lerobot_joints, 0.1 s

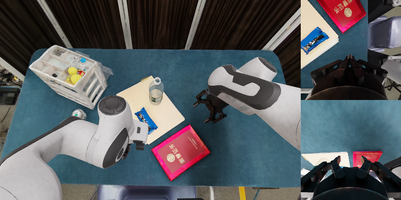R joints -28 16 19 -132 21 129 -9, 462 -255 91, -19 40 -90, -88 -48 -3, 70. L joints -37 -3 10 -153 -8 137 30, 315 65 109, -23 0 -97, -97 11 23, 2. Camera 237 -28 856, 35 -1 -93, -2 -100 0
{"right_j1.pos": -28.4, "right_j2.pos": 16.0, "right_j3.pos": 19.3, "right_j4.pos": -131.9, "right_j5.pos": 21.2, "right_j6.pos": 129.4, "right_j7.pos": -9.2, "right_grip.pos": 82, "left_j1.pos": -37.3, "left_j2.pos": -3.5, "left_j3.pos": 9.6, "left_j4.pos": -152.7, "left_j5.pos": -8.1, "left_j6.pos": 137.1, "left_j7.pos": 30.1, "left_grip.pos": 2}

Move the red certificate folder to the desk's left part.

{"right_j1.pos": -26.0, "right_j2.pos": 7.0, "right_j3.pos": 18.6, "right_j4.pos": -146.3, "right_j5.pos": 15.6, "right_j6.pos": 143.4, "right_j7.pos": -6.6, "right_grip.pos": 82, "left_j1.pos": -40.4, "left_j2.pos": -0.4, "left_j3.pos": 6.4, "left_j4.pos": -153.4, "left_j5.pos": -19.1, "left_j6.pos": 140.1, "left_j7.pos": 19.4, "left_grip.pos": 0}
